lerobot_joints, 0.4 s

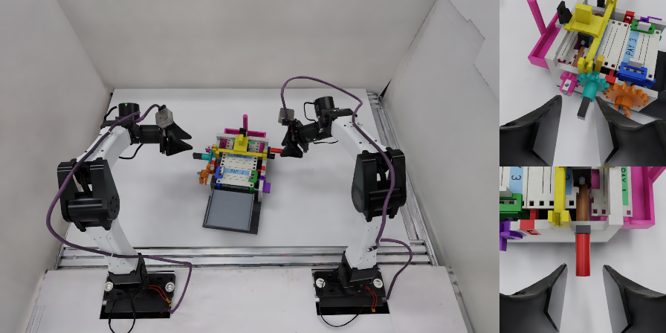R joints 7 111 87 -44 -53 -63, 406 -132 129, 12 82 -56, 99 -14 1, 38. L joints 2 107 79 -34 74 60, 407 174 173, 19 -95 -24, -98 -19 -1, 37. Camera -170 -14 946, 53 -1 -85, -1 -100 0
{"right_j1.pos": 7.3, "right_j2.pos": 110.9, "right_j3.pos": 86.9, "right_j4.pos": -43.7, "right_j5.pos": -52.8, "right_j6.pos": -63.0, "right_grip.pos": 40, "left_j1.pos": 2.5, "left_j2.pos": 106.5, "left_j3.pos": 79.4, "left_j4.pos": -33.6, "left_j5.pos": 73.7, "left_j6.pos": 60.3, "left_grip.pos": 40}

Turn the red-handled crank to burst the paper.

{"right_j1.pos": 3.0, "right_j2.pos": 109.3, "right_j3.pos": 91.3, "right_j4.pos": -54.9, "right_j5.pos": -53.0, "right_j6.pos": -68.7, "right_grip.pos": 40, "left_j1.pos": 2.5, "left_j2.pos": 106.5, "left_j3.pos": 79.4, "left_j4.pos": -33.6, "left_j5.pos": 73.7, "left_j6.pos": 60.3, "left_grip.pos": 40}
